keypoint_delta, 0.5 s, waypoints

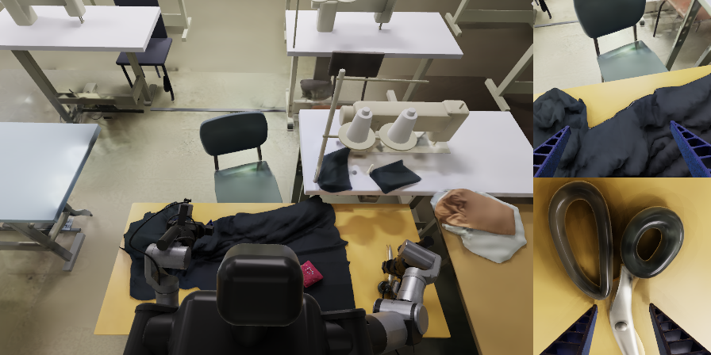R 538 1284 379, 1 100 0, -94 1 35, 54. L -259 1054 522, 11 61 78, 99 0 -14, 103. Camera 1297, 1 83 56, 100 -1 0

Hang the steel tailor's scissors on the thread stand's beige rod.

R501500498522501495475500505
